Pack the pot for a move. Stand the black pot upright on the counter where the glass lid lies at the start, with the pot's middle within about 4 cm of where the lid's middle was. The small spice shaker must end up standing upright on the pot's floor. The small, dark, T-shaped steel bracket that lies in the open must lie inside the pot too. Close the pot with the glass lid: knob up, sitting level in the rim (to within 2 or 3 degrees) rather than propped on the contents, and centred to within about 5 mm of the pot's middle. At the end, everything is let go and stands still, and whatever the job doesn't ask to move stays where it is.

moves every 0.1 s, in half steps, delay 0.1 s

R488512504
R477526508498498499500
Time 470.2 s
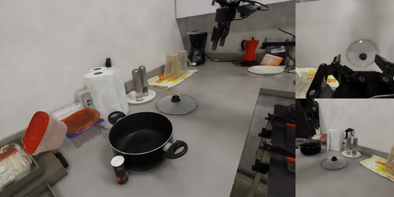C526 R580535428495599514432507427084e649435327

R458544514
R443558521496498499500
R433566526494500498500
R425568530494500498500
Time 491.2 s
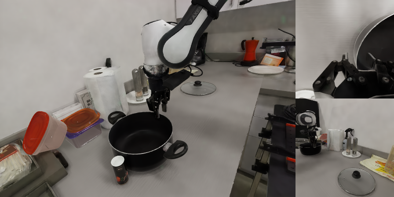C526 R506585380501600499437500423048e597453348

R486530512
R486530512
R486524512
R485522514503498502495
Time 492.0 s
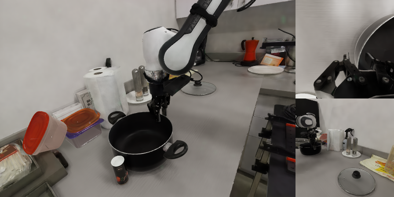C526 R506590380501600499437500422043e595455349

R485514514
R484512516
R485512514
R486512512502500501460
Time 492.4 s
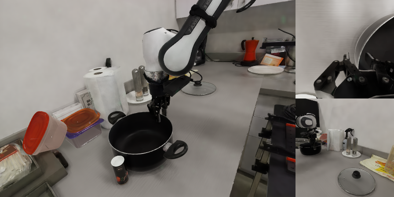C526 R506590381501600499437500422043e594455349

R490510507502500501460
R493506503502498501461
R497502500502498501471
R500498497500498500480
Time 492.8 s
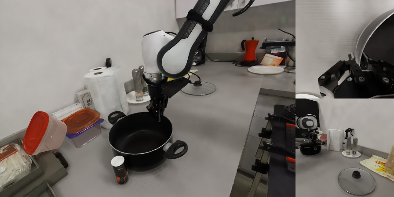C526 R504592382500600500437500422010e593457350

R501496498500498500490
R503496500
R503496500
R503496500
R503496500
R504496498
R504496498
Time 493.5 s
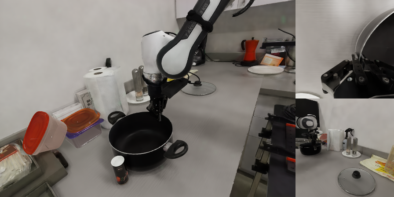C526 R504592382500600500437500422004e592457350

R504498498
R504498498
R504498498
R504498498
R504498498
R504480498
R504464498
R506446499
R508432499
R521432512
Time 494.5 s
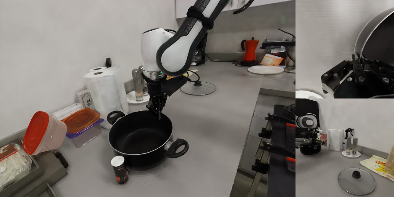C526 R504589383500600501438500421004e594456349

R530432524
R541442542
R553452553499504504496
R561462563498506506497
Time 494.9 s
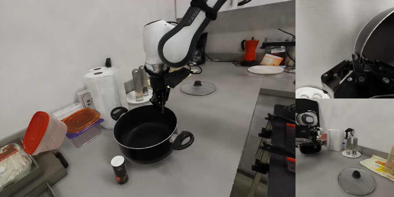C526 R510584388502600501439502421004e598452349

R562468564497506505496
R556470567498504506496
R549470566499504509496
R539470569499504509496
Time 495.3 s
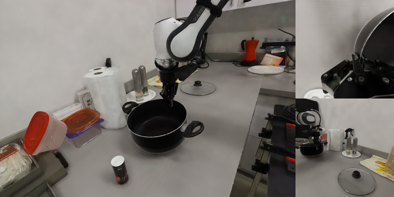C526 R520584398504600501439503421004e602450351

R535470572497504510496
R530470575499506512496
R528470579499506512496
R522470582500504510496
